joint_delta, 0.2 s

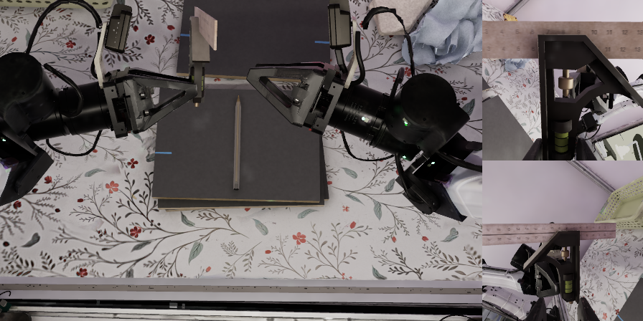R joints 45 99 44 58 -24 57, 297 -15 240, 37 93 7, 54 -15 -83, 28. L joints -33 95 38 55 45 -53, 289 75 211, 22 -97 -2, -55 -14 82, 26. Camera -7 -1 875, 30 1 -95, 1 -100 -1

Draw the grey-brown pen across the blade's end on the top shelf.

R540461515325612431499 L544413526218601725474
